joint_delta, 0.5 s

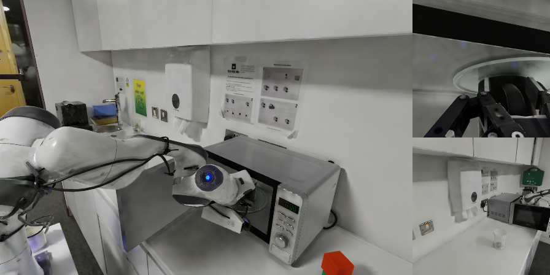R joints 95 -48 -120 -105 8 160 -70, 680 -348 82, 71 25 -66, -32 95 1, 49. Camera 107 -793 577, 63 71 -32, 75 -66 2

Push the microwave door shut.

R490507509493501494499499
